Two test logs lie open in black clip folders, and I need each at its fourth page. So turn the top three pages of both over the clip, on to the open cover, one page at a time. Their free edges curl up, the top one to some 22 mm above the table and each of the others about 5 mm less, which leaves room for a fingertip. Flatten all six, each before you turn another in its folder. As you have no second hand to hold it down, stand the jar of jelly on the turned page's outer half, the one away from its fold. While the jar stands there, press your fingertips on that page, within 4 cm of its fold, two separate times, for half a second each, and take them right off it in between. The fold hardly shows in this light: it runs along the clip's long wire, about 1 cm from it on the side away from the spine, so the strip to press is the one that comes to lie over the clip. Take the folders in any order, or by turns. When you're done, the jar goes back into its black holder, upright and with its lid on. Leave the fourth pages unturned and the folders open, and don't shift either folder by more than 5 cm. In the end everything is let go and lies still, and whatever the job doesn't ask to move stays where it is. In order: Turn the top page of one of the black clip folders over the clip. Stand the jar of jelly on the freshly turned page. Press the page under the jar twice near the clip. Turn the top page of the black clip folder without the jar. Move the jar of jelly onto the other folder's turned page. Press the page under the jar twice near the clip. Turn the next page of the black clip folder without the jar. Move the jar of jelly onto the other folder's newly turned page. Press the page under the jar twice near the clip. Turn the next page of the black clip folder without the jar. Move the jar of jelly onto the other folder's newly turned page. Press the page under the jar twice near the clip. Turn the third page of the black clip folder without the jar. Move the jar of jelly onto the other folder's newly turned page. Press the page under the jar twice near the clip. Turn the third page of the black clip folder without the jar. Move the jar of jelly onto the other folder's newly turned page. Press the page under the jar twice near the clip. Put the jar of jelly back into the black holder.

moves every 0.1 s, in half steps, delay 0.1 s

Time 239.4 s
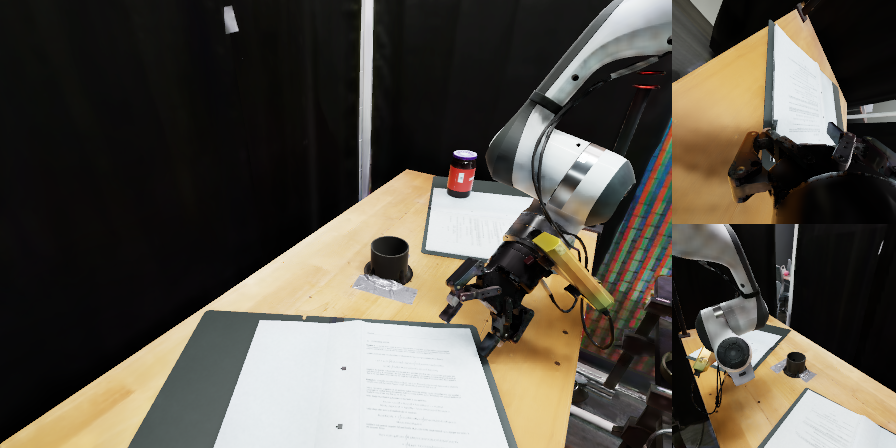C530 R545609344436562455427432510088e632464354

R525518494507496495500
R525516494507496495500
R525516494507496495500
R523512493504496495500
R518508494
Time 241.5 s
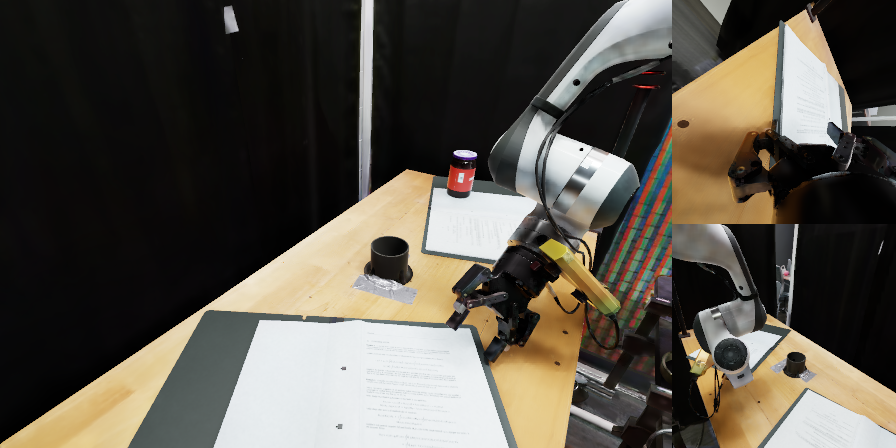C530 R548611343438564455426433506088e632464354

R500500500500502500460
R500498500500502500460
R499498502500502500460
R499498502500502500460
R499498502500502500460
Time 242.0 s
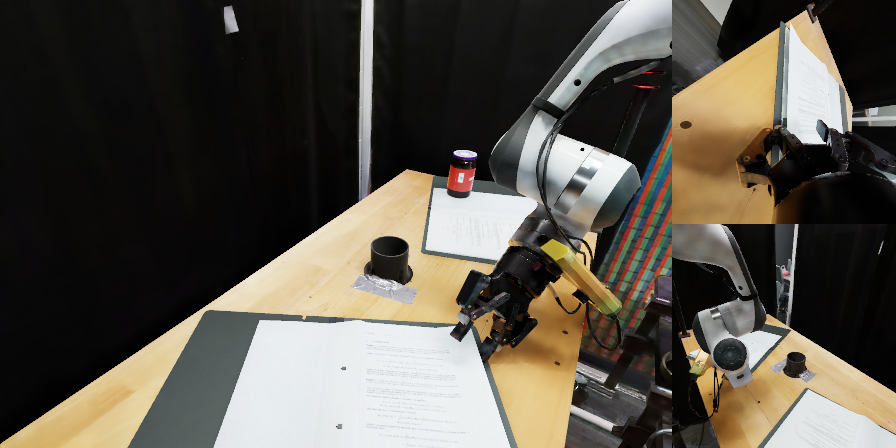C530 R548611343438565455426433506052e632464354

R499500502500502500460
R497500500500502500462
R497500500500502500471
R498500499500500500480
R500502500500500500489
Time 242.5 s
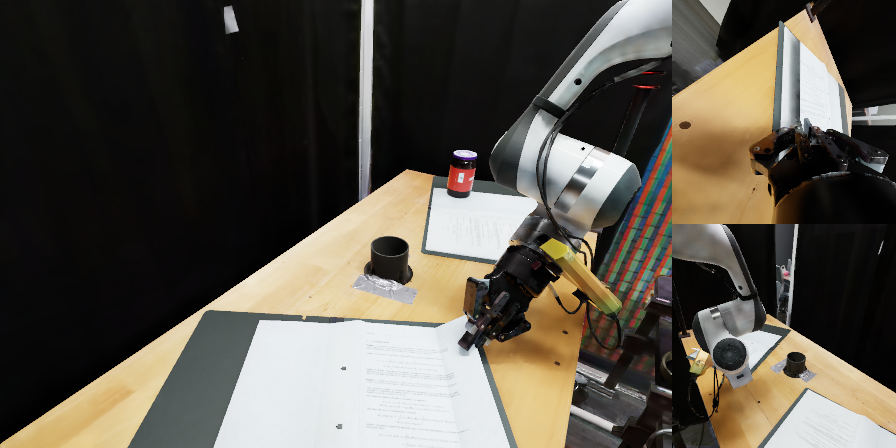C530 R548611343438564455426433507007e632464354

hold
R503506500
R503506500
R503506500
R503506500
R503506500
R503506500
R503506500
R503506500
R503506500
R503506500
R503506500
R503506500
R503506500
R503506500
R503506500
R500492503500500497499
R498478506499500494499
R494464508499500492499
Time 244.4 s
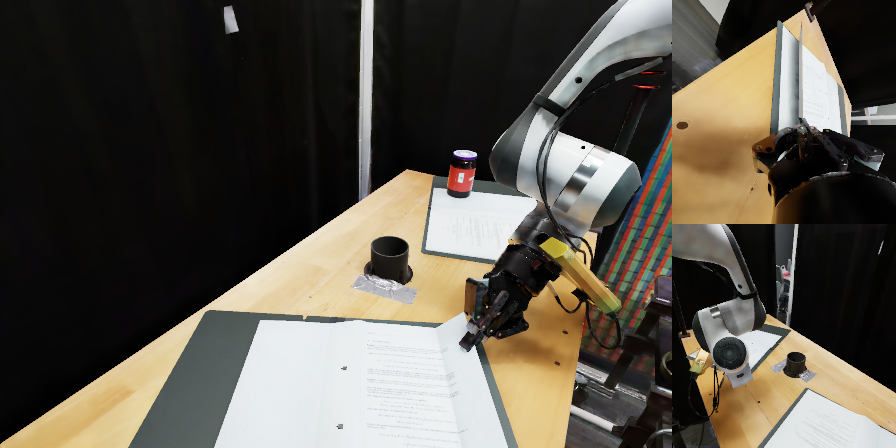C530 R548610343438564456426433507002e632463353

R490450510500498490499
R482438506501498488499
R476430504501498488499
R468424503503500487499
R462418500501500486499
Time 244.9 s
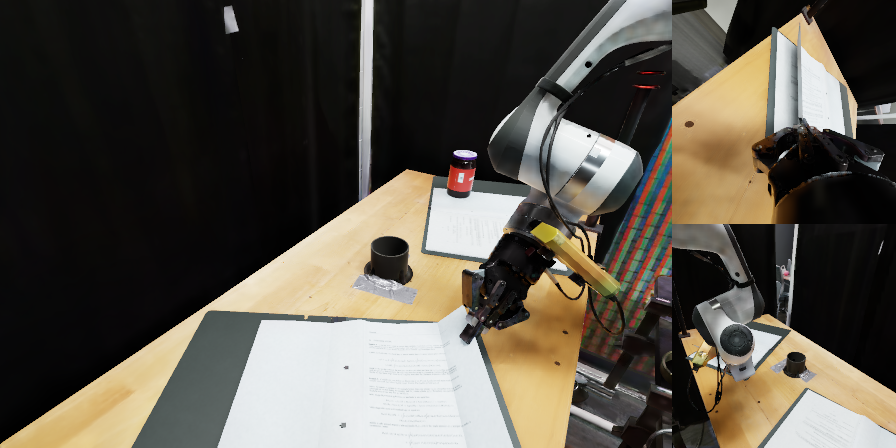C530 R548606344443568454421440508002e634461350

R453416499502498484499
R447414499502498481499
R441416497500498480499
R440418496500498480499
R437422494500498477499
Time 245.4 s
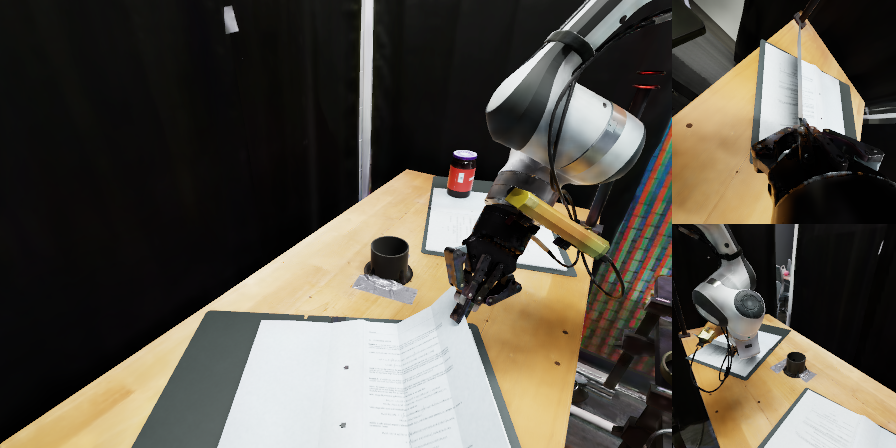C530 R542596344453575453413451509002e637457343

R437426494500498477499
R429426493498498476499
R426426491496498476499
R418430492493498474499
R411436491492498471499
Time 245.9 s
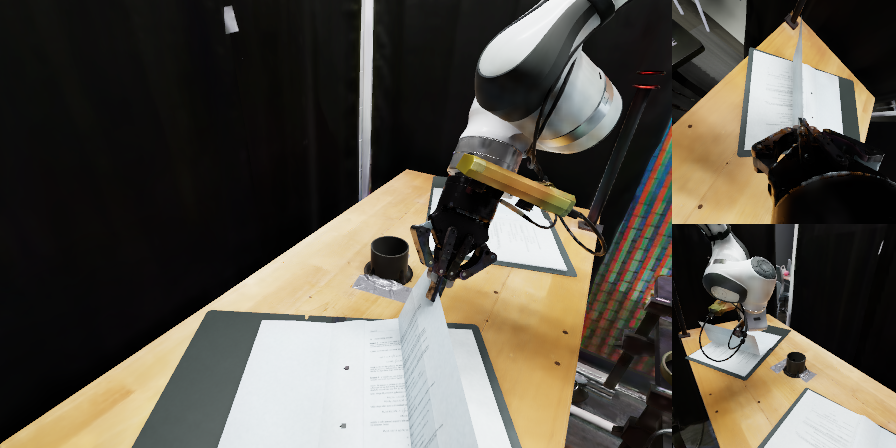C530 R531586345466582455406466509002e635456340

R404448493492498468499
R398460494492498468499
R394472499492496471499
R392482499494496472499
R390490501493496477499
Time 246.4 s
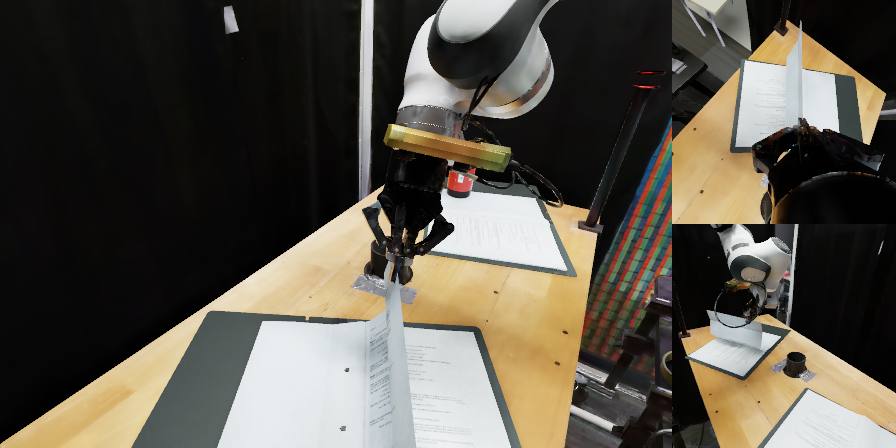C530 R517578345481586453402484510002e627462342

R389496502493496479499
R391504503494496482499
R392510502497496485499
R399516502497496488499
R405518502497496490499
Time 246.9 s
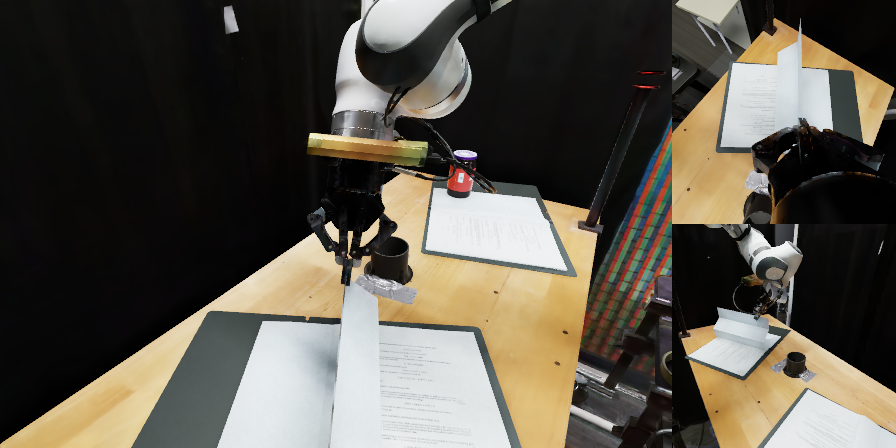C530 R500581346490587451401495510002e614477346

R418518502498496493524
R429518500498496496524
R442520500500496497540
R449514503501496498537
R460478519501496498536
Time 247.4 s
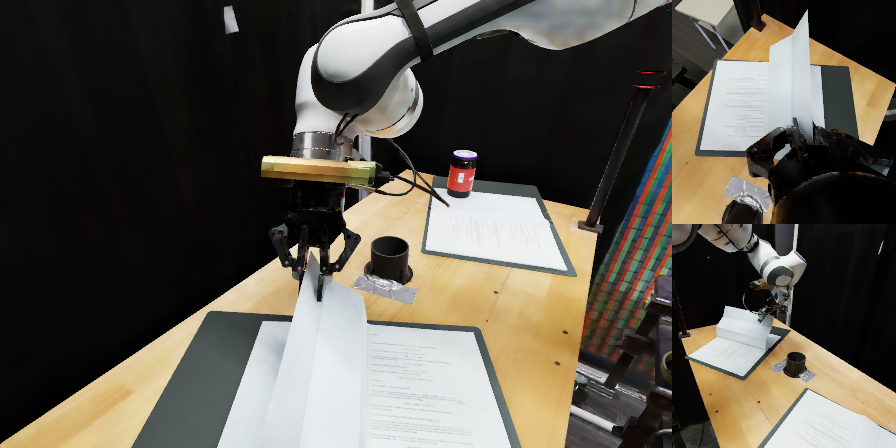C530 R489588346493586450401498510027e604493348

R469446534501496498528
R477416553501496498529
R484402566503496500520
R505418578506492499515
R526442584509488502506
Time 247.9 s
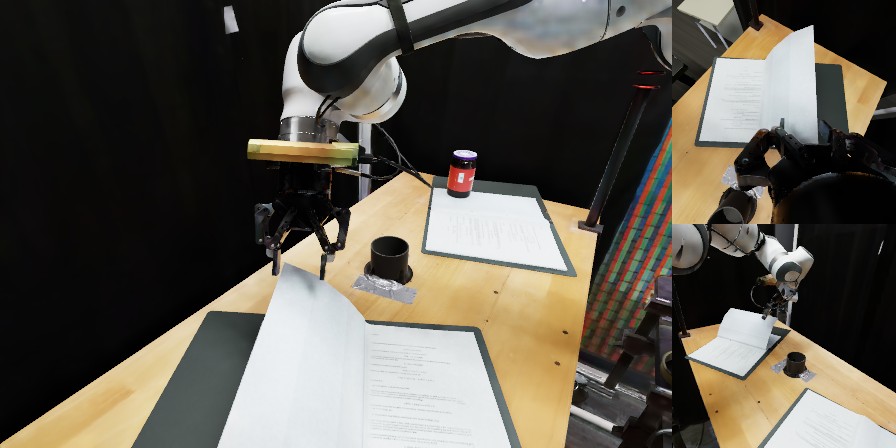C530 R485582353494586450400498509067e602500350

R538462581509486502500
R552474576508482503500
R562474574510480503500
R567470570510478503500
R573466569510476503500
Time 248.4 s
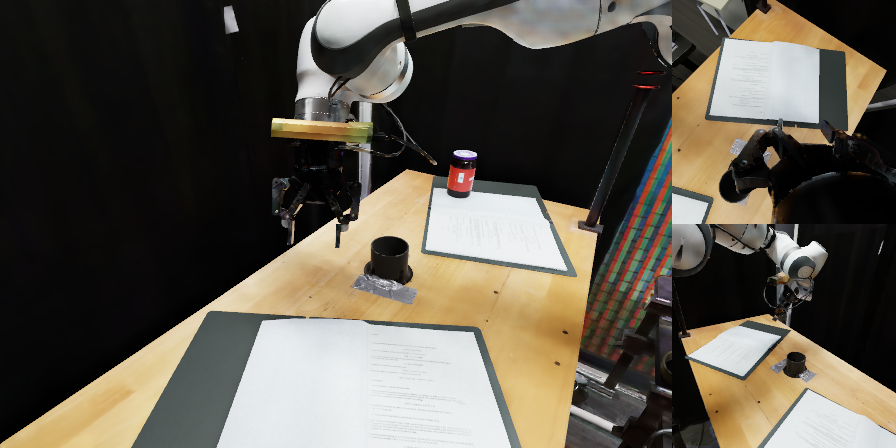C530 R491581369494589454400496504072e604499354

R575464569510476503500
R577466568510478503500
R578466566510478503517
R578468569512478504517
R575468566512478504514
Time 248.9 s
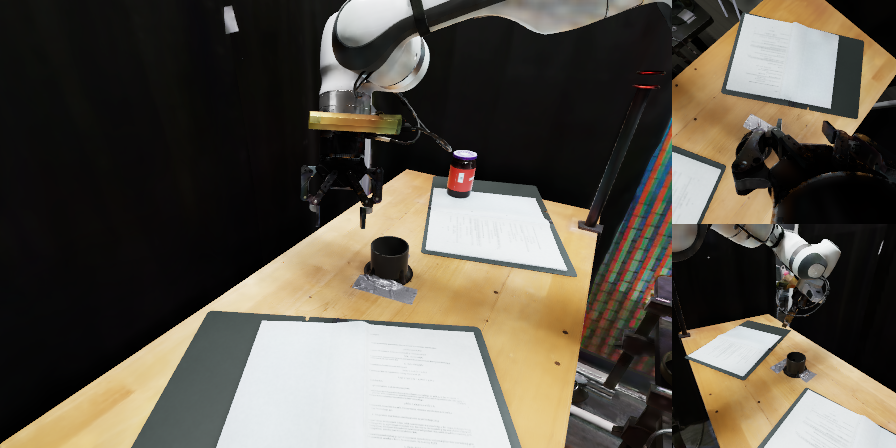C530 R502581383497591459400494494079e608494358

R574470568513478505505
R571470568513478505500
R569472567513478505500
R569472567513478505500
R570472570512478507500
